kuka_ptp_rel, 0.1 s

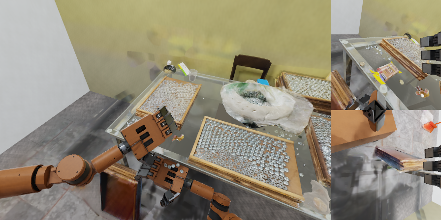R joints 109 -102 -94 -31 105 60 -140, 393 31 -174, -13 -2 -99, -96 -24 13, 114, tips -129 -30 147, -226 -161 108, -202 -193 105, -176 -221 95. L joints -139 -64 -5 106 53 -28 122, 526 73 72, 46 41 -79, 89 -13 44, 115, tips -132 40 142, -208 171 108, -183 201 107, -152 224 100. Torso joints 469. Base. Camera 85 2 649, 74 0 -67, -1 -100 0

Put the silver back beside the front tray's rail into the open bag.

L: PTP_REL {A1 0.13, A2 1.78, A3 0.01, A4 -0.05, A5 0.69, A6 3.55, A7 1.47}
L: GRIP(114.3)
